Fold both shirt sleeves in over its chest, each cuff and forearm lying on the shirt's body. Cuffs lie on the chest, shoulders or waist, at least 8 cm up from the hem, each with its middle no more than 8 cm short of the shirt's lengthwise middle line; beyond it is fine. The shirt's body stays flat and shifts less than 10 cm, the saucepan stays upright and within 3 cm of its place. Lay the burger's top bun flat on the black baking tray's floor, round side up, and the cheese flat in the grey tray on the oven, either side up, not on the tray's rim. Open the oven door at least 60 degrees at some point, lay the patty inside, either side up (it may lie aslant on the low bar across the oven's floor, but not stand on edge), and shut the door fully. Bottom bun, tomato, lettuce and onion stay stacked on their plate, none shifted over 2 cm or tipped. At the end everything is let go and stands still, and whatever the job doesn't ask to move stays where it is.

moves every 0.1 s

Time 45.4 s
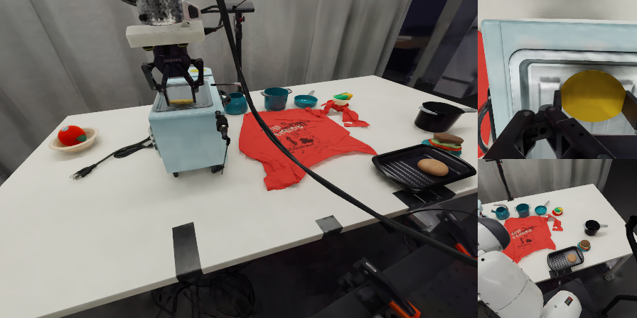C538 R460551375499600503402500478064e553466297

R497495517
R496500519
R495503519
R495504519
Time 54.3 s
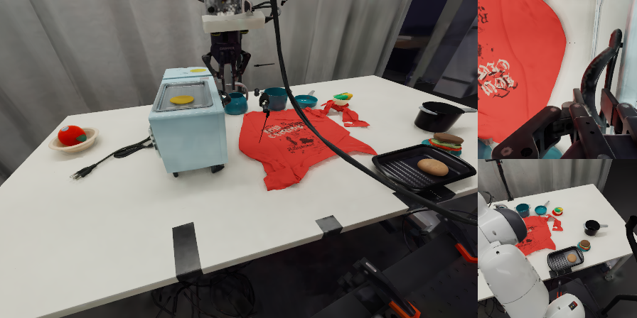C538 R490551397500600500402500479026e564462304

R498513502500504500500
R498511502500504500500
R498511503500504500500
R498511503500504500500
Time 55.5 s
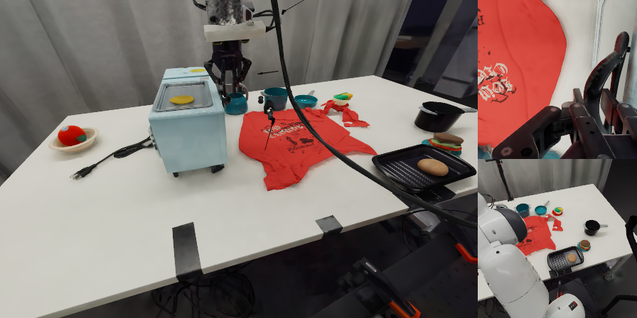C538 R491555396499600500402499480026e564462304

R498505503500503499500
R498504503500503499500
R498504503
R498503503
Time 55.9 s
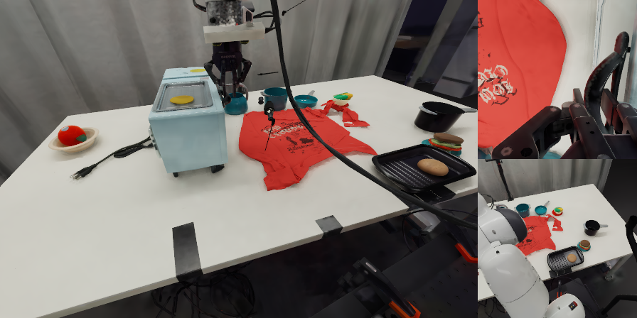C538 R491555396500600499402499482026e564463304

R498502503
R498502503
R500503503501500501500
R502504503500500503500
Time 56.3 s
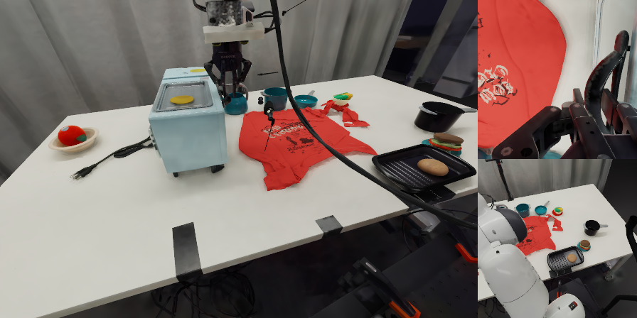C538 R491555397500600499402499482026e564463305

R505505503500500505500
R508506504499500508500
R513508503498499511500
R517510503499499514500
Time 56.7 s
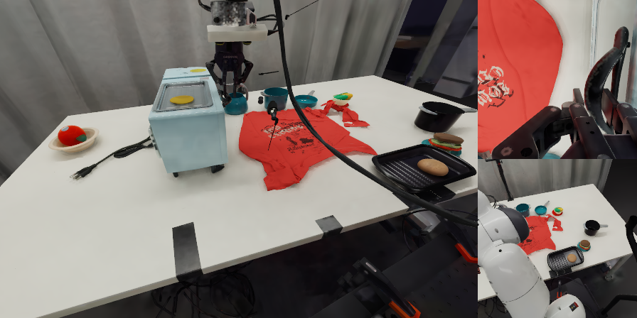C538 R491556397493600497402493483026e566462306

R522512503499499516500
R525514503499499517500
R527517503499499519500
R528520503500500520500
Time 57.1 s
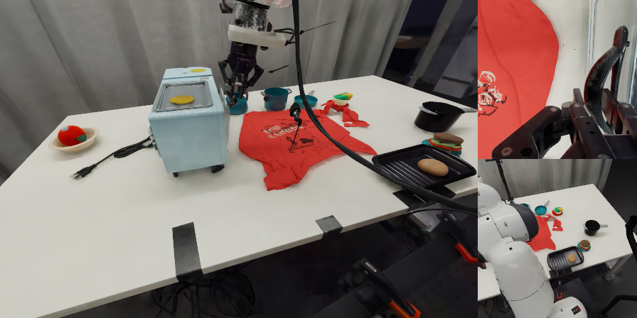C538 R497558399477597493404476484026e574459307

R528523503500500522500
R527525503500500523500
R526528502500500524500
R524529502500501524500
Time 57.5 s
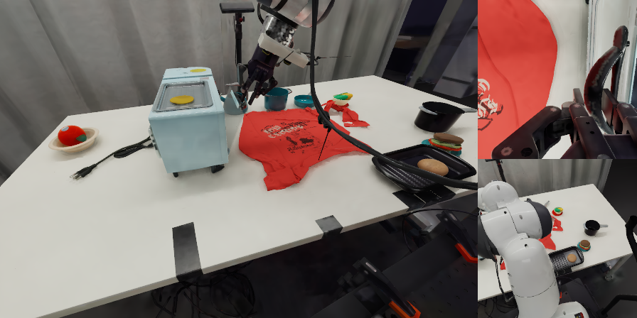C538 R504563400454588489413453486026e583457310

R521530501500501523500
R518531500500501523500
R515531500499501523500
R512531499499501523500
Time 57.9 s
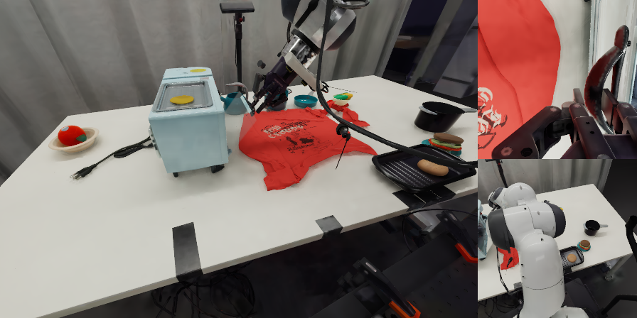C538 R511571402434574487427433488026e593461316

R509529498499501523500
R505526497498500521500
R501518496499500516500
R497514496499499514500
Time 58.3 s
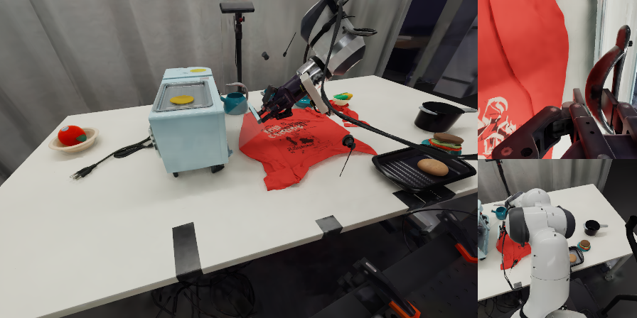C538 R516579403421560486440420491026e601468322

R495510495499499513500
R494508495499499512500
R493505495499499511500
R493504495499498510500
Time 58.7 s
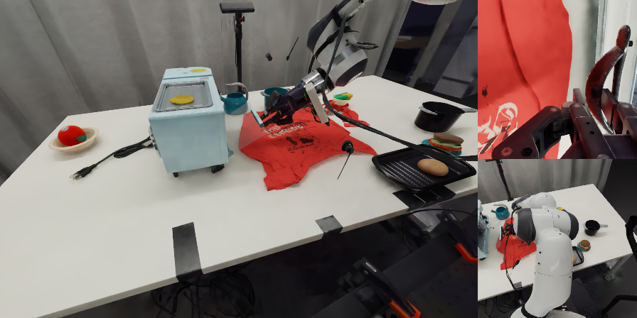C538 R517583403416553486448415492026e604474325

R492503495499498510500
R492503495499498511500
R492503495499499511500
R492500495500499509500
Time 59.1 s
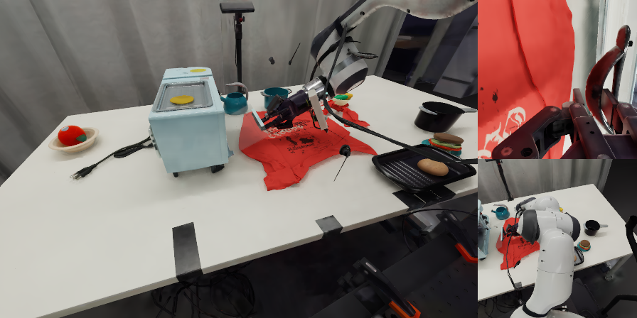C538 R517585403413546485454411494026e607478327

R491497494500499507500
R491494494501499505500
R491492494501499503500
R490492494501499503500
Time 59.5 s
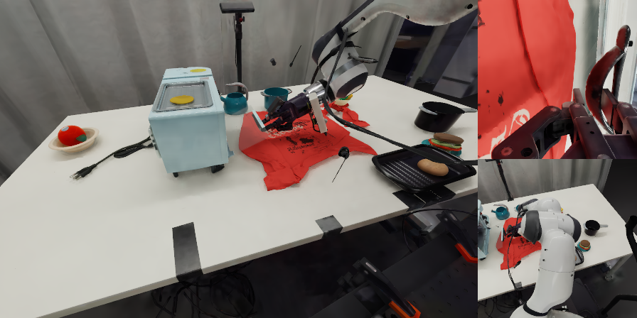C538 R517586403412544485456410494026e608480328

R490492494501498503500
R490492494501499503500
R490492494501499503500
R500493496501499503500
R509495497501499503500
R521484497501498503500
R534472497501499503500
R544456493502498498514
R547443487503498492514
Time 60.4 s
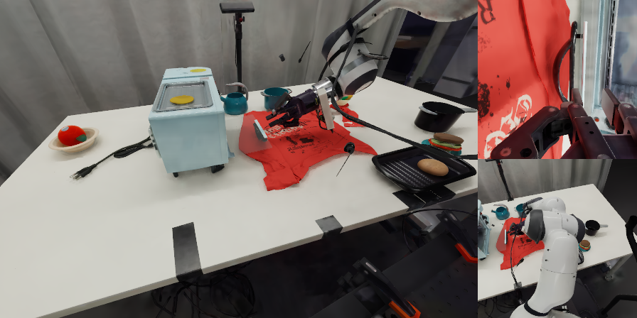C538 R525581406410542486459409495033e611477326

R544438477504497483535
R541438467504496476525
R539439461504496471540
R541442459504498469539
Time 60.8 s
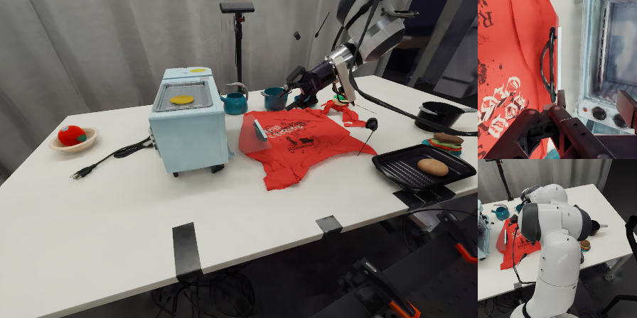C538 R535564404419557486444418490062e611461316

R533460465503499476529
R525478471502500483520
R518495477501500489510
R514506482501500493500
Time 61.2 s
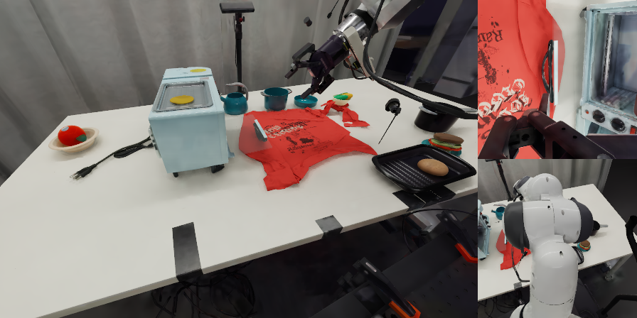C538 R539554399427567487434426488087e607450306

R512509486501500495500
R511506488501500495500
R508501490501499496500
R505497492502499497500
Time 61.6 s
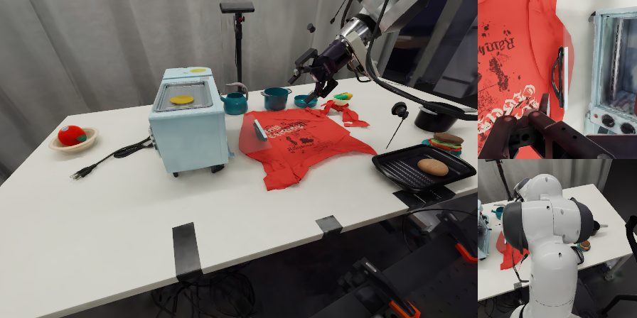C538 R542557397429570487431428489087e606449305

R502496495
R500497497
hold
hold
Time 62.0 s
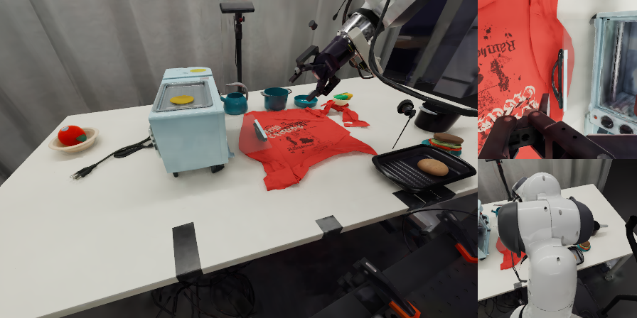C538 R542555396431571488430430488087e606447303

R500503502
R500503502
R499502503
R498501503
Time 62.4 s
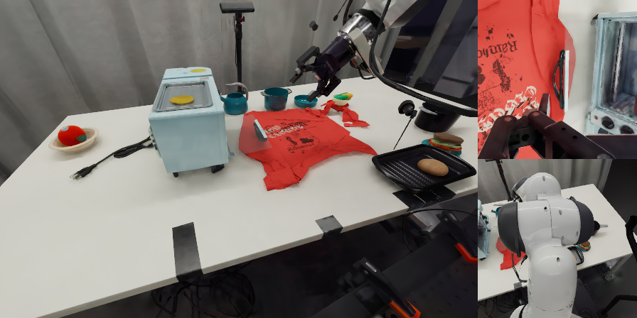C538 R542556395431571488430430487087e606447303

R498501503
R498501503
R498501503
R498500503
R498499503
R498498504
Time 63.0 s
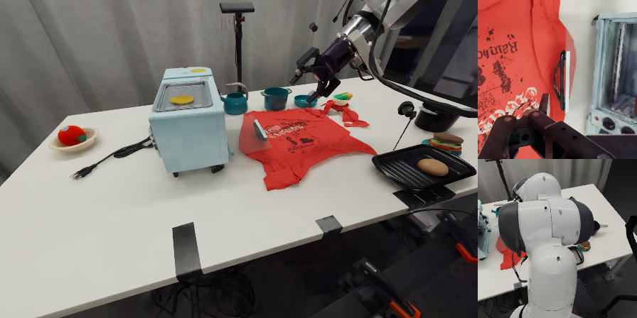C538 R542557395431571487430430487087e606447303

R498498503
R498498503
R498499501
hold
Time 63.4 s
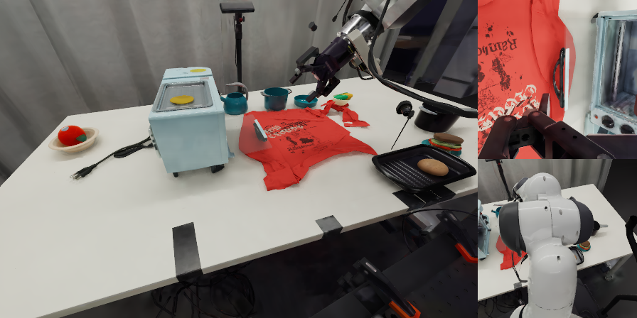C538 R542556396431571488430430487087e606448303

hold
hold
R508501502501501500500e502499499
R531507509505502498500e506498497
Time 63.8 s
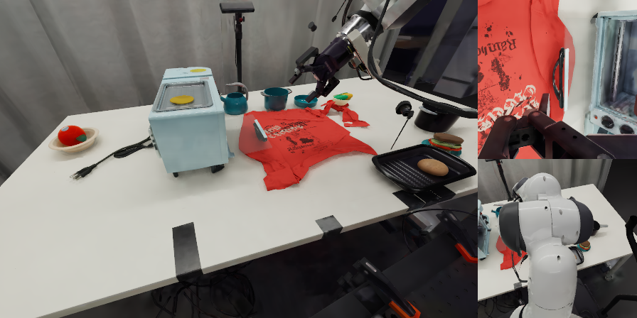C538 R542556397431571488430430487087e606448303

R567515517511505494500e512496494
R608524521516506490500e518493489
R646530515520507485500e523490483
R613522502514505488500e517490484
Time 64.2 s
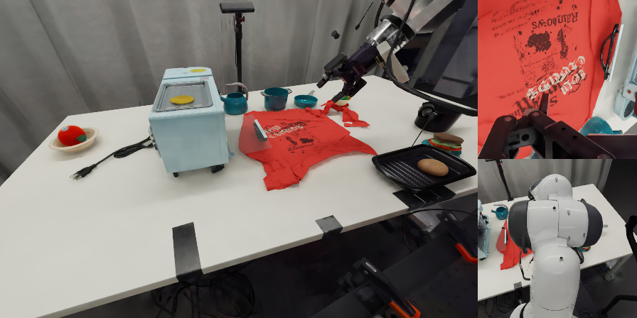C538 R567562406435576503425437482087e611448303

R626519490515505484500e517486477
R642516479517504479500e515483471
R609509477513503482500e509483473
R624507462512503480500e510482469
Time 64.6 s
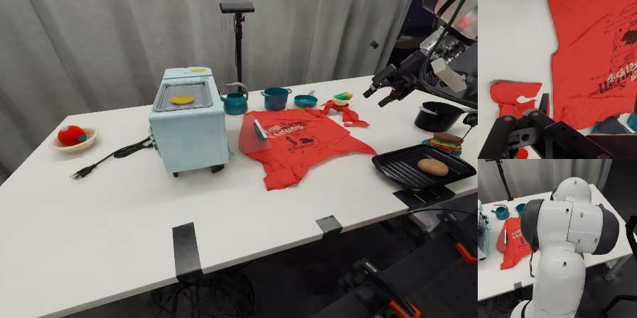C538 R612570407450584522414455478087e618447299

R633506450512502477500e510481467
R600503455508501481500e505484472
R601501444506501481500e506484470
R594499441505501480500e504484471
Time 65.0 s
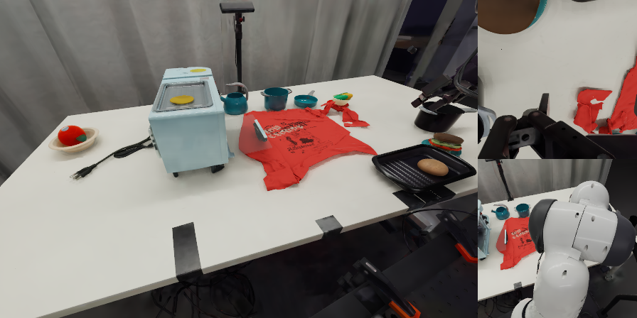C538 R648573397468589532406474477087e623444294

R588498440504500480500e502485472
R564497447502499485500e500487476
R533495462501499491500e496489481
R510494477500498494500
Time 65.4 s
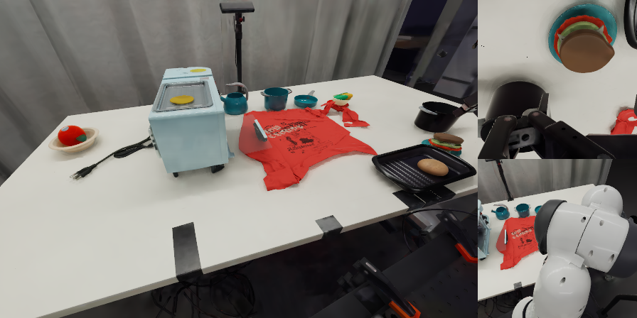C538 R669574385480591536403488478087e625443290

R498494485499498496500
R496494488499499497500
R497495488
R498495487
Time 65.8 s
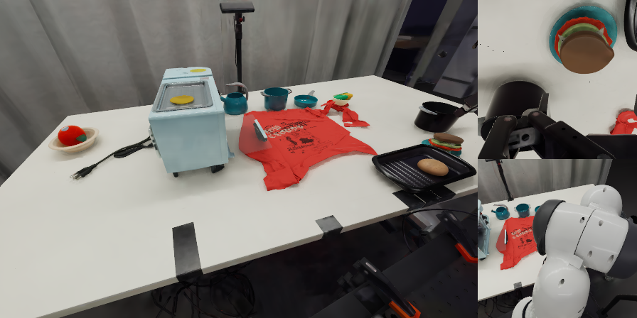C538 R668574385481592535403489477087e625442289

R498495488
R499496491
R499497495
hold
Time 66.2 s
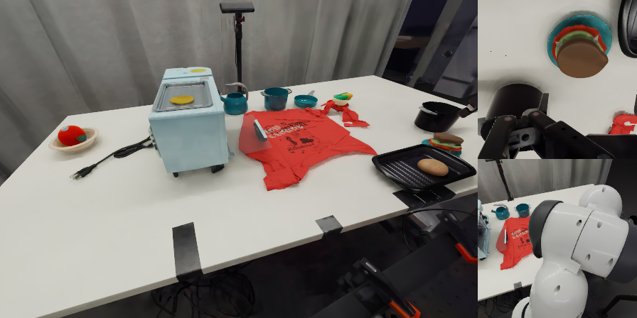C538 R668572382483592535403491476087e623440287

hold
R501502502
R501502502
R502502502
R501502502
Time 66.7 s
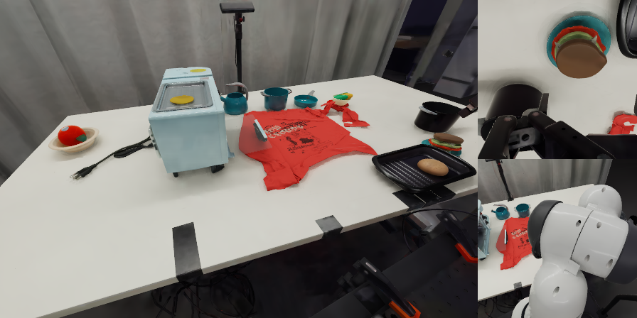C538 R668572382483592535403491477087e623440287

R501502502
R501502502
R501502502
R501502502
R501502502
R501501502
R501501503
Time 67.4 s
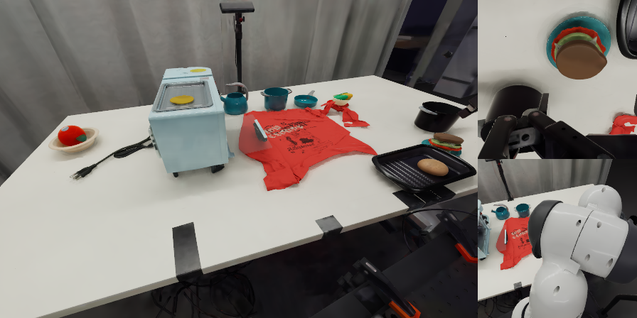C538 R668573381483592534403490477087e623440287

R501500503
R501500503
R501499502
R501499502
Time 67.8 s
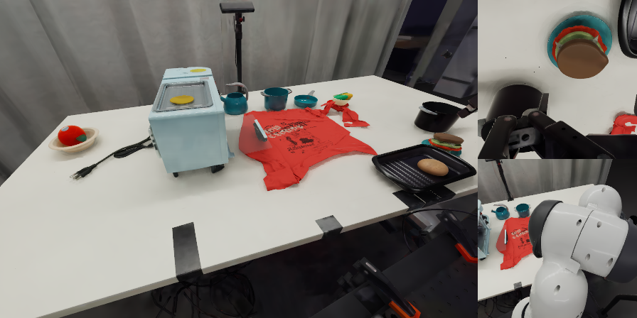C538 R668573382483592535403491477087e623440287

hold
hold
hold
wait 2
R496515501
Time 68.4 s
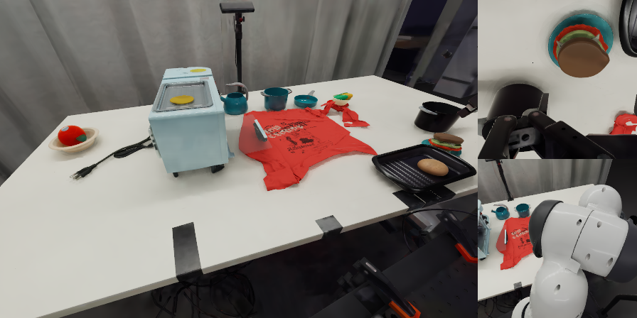C538 R668573382483592535403491477087e623441288

R494527503
R493533504
R493535507
R495531508
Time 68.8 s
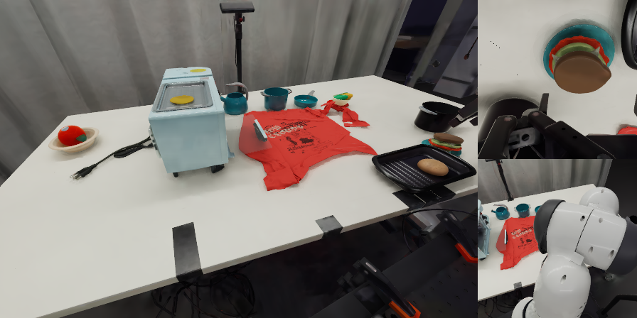C538 R666581382483593532403490478087e625444292

R498525509503499500500
R500516508503499500500
R500512507503499500500
R500510506504499500500
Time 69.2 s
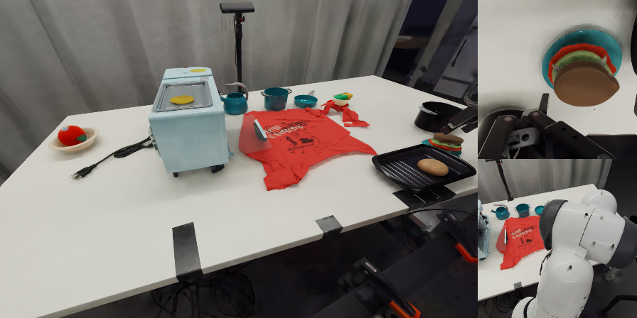C538 R666588383482593532403489478087e628447296

R500509506504499500500
R500509505503499500500
R500509504
R500509504503500500500
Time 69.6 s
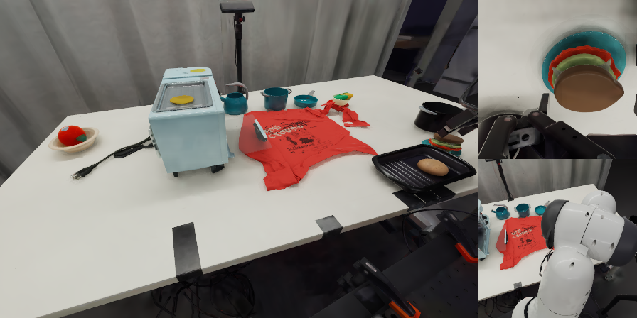C538 R665590384482593532403490477087e628448298

R500509504503500500500
R500506504503500500500
R501504503503499500500
R501501503503499500500
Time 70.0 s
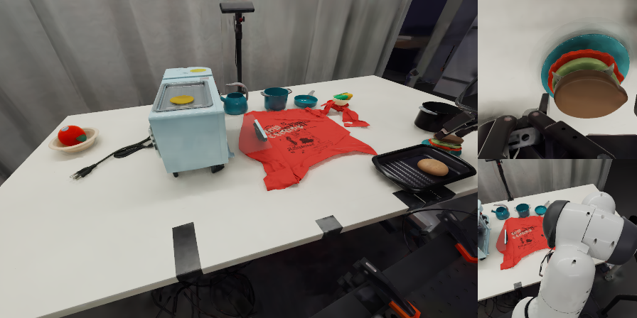C538 R665593384482593532403490477087e629450299

R501499503504500500500
R501499503503500500500
R500499502503500500500
hold
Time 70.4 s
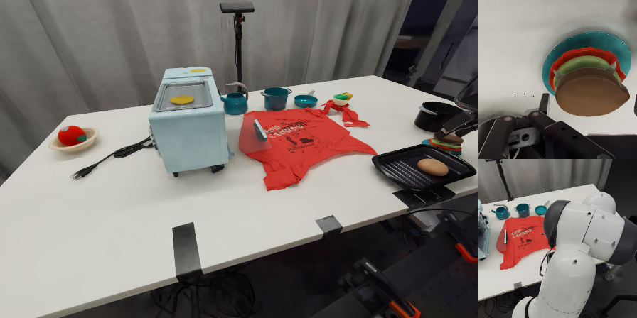C538 R665592385482592534403490477087e630450299

hold
hold
hold
hold
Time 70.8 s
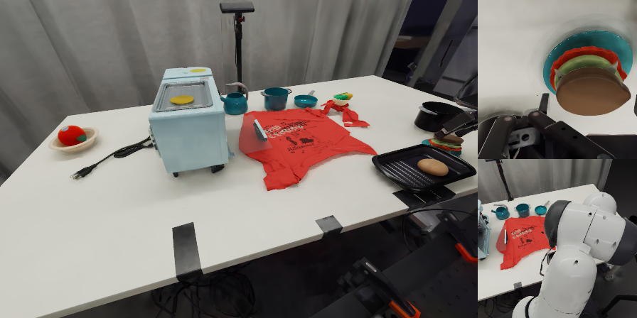C538 R666592385482592535403490477087e630450299

hold
R500500499500500500463
R500500499500500500463
R500500499500500500465
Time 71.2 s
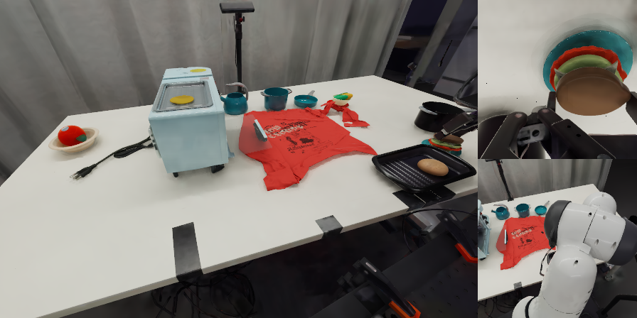C538 R666592385482592535403490477070e630450299

R500500499500500500476
R499500499500500500485
R499501499500500500487
R499501499500500500487
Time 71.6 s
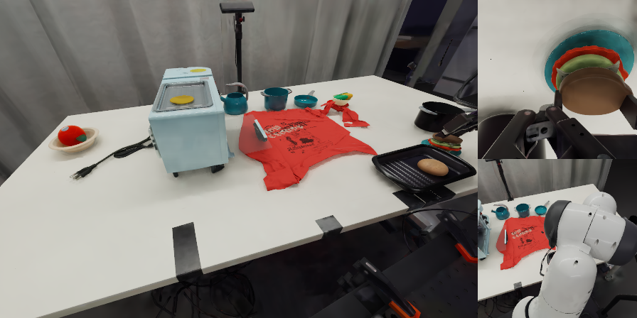C538 R666592385482592535403490477063e630450299

R499501499500500500487
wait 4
R499496499
R499490499
R499475499
R498460499
R488444499
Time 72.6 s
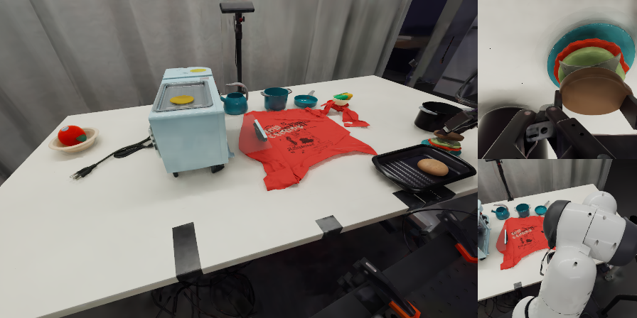C538 R666590386483592536403491477063e629449298

R476434497
R476446494
R481463491497500502490
R489480488497500502490
